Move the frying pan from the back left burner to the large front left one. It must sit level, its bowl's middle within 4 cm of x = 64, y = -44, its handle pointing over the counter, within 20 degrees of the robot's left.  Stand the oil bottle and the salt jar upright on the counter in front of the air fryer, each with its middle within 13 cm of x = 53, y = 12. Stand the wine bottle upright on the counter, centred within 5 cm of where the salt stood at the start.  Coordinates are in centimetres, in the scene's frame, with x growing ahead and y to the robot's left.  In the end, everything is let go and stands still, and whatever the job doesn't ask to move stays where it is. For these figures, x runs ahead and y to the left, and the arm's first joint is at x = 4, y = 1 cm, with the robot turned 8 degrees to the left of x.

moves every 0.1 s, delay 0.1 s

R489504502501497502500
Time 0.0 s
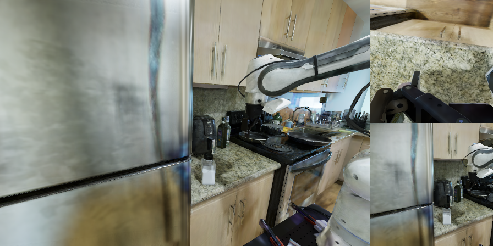C512 R585549390516597516414522453088e648480283

R479509503503495505500
R465515505504492508500
R457519505505490510500
R455520505505489510500
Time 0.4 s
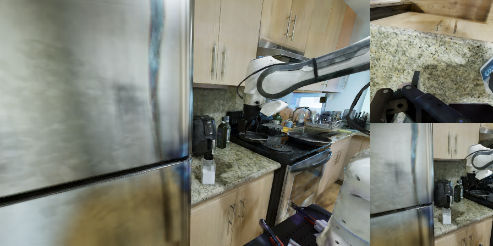C512 R579551392511597520415519450088e648480285

R454520506504489511500
R453520506504489511500
R454520506504489511500
R453520506504489511500
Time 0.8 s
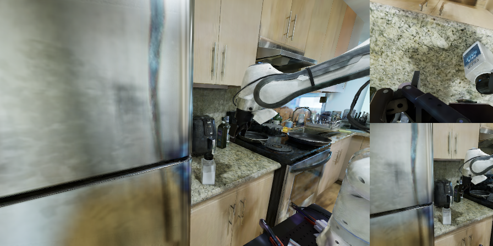C512 R565557393498597525419513443088e648478289

R453520506503489511500
R454520506503490511500
R467514504502493508500
R471513504502494507500
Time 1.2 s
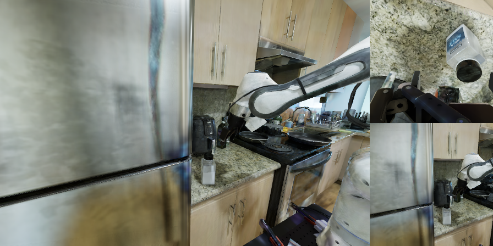C512 R552562395485595528424507436088e646475295

R473510503502494507500
R475509502502494506500
R477509502501494506500
R480508502501495505500
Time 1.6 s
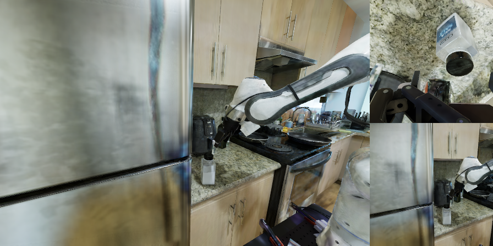C512 R545565397478593529427504432088e643473299

R483506502501496504500
R485505502501497504500
R487504501501497504500
R487503501501497504500
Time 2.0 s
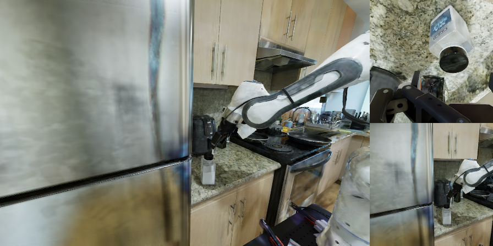C512 R541567397474592530428502430088e641472303

R488504500501497503500
R489504500500497503500
R492503500500497502500
R494501500
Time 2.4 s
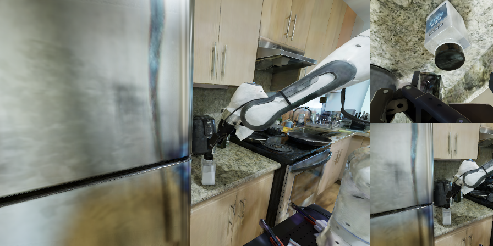C512 R538569397471591530430501429088e640472305

R496499501
R497498501
R497498501
R497498501
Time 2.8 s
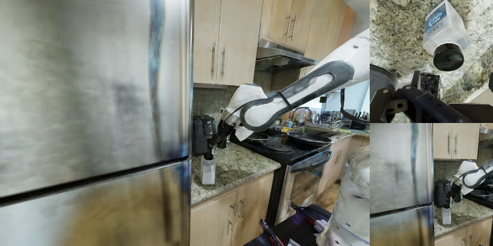C512 R538569397471591529430501428088e640472305

R497499501
R498499501
hold
hold
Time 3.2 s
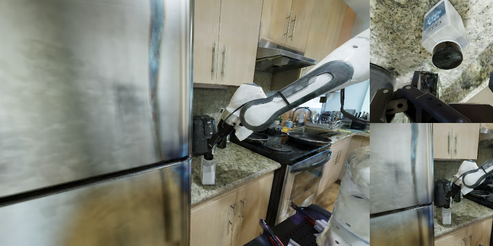C512 R537569397470591529431500428088e640471306

hold
hold
R497509502
R495519505
R493529507
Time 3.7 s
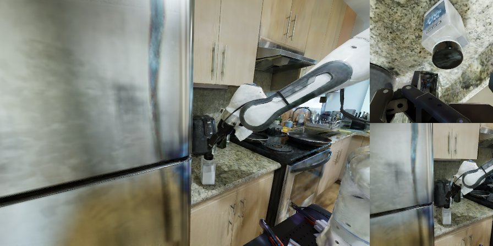C512 R537569398469591529431500428088e639471307

R492536509
R492537509
R493534509
R494529509
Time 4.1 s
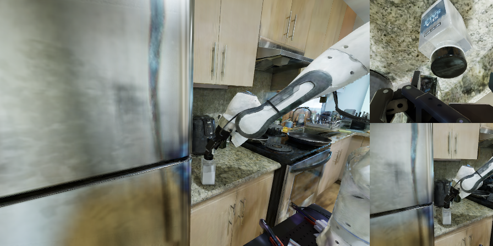C512 R534578400468591528431498427088e634470314

R495523508
R495518507501501499494
R494514506501502499494
R495508505
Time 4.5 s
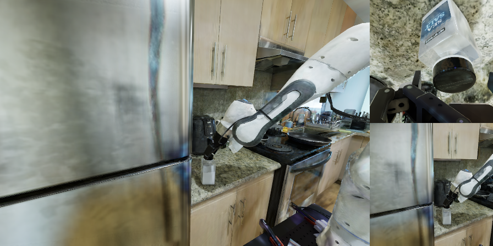C512 R533586402469591528432499427084e629470320

R497504503
R498501502
hold
R500499501501502500460
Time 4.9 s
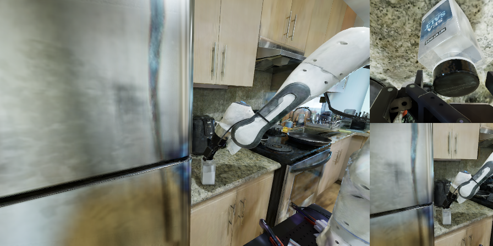C512 R532587403469591528432499427082e627470322

R500499500501502500460
R500499500501502500460
R501500500500501500460
R501500500500501500460
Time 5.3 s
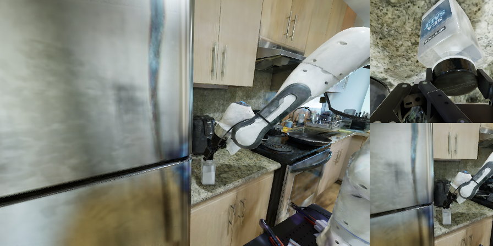C512 R531587403469591529431500428057e626470322

R501500499500500500460
R501494499500500500460
R501488499500500500460
R501479499
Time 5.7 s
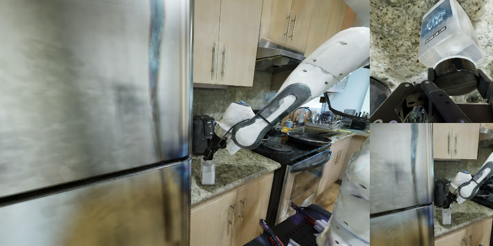C512 R531587403469591529431500428055e626470322

R501470499
R501470500
R500472500
R499477499
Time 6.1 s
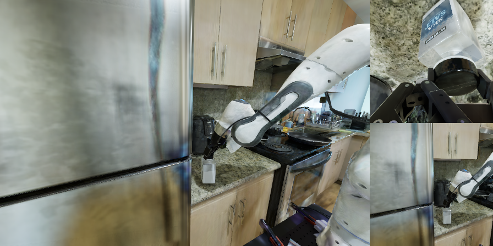C512 R532585403471591529430501428055e627470320

R499482499
R499485498
R499486499
R500490500
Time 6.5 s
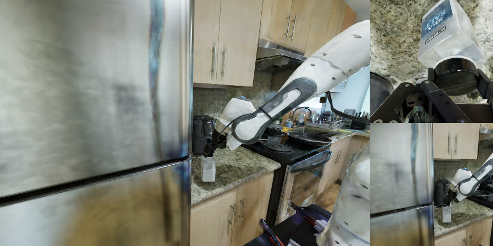C512 R532582403470591529430500429055e629470318

R500494500
hold
R500502501
R500503501
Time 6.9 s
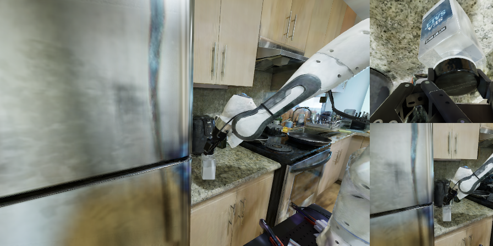C512 R532579403469591529431500428055e631470316

R500503501
R510503505500502500490
R520503509500503500490
R533503514500505500490
R543502517500506500490
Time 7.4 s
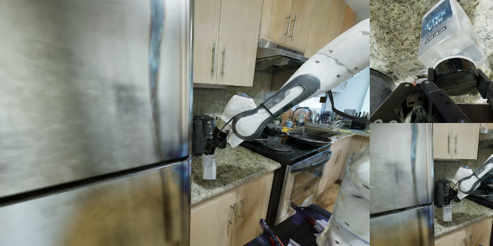C512 R534579404470591529430500429055e631470316

R547500516501507500490
R549498515501507500490
R550497514502508500490
R549497514502507500490
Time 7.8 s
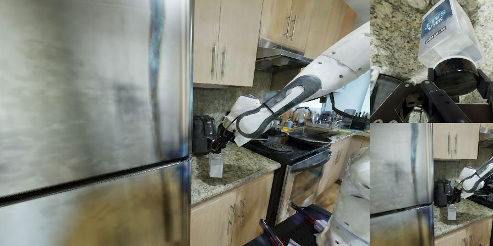C512 R546580410472591530425499434055e634470315

R550497515502508500490
R551498515501508500490
R549498515501508500490
R549498515501508499490
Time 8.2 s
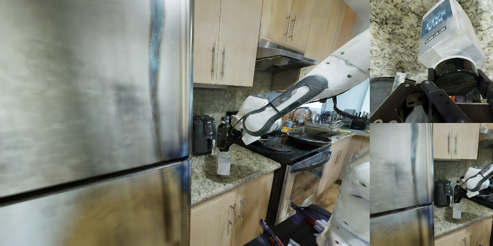C512 R560580415474591533420499440055e638470311

R549498515501509499490
R548498514501509499490
R549498515502510499490
R550498516502511499490
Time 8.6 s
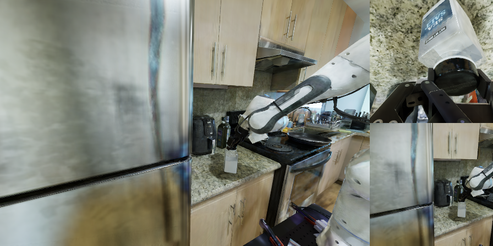C512 R573580421477591534415499447055e640471309

R549498515502511499490
R547498515502511499490
R545498515502510498490
R541501513502510498490
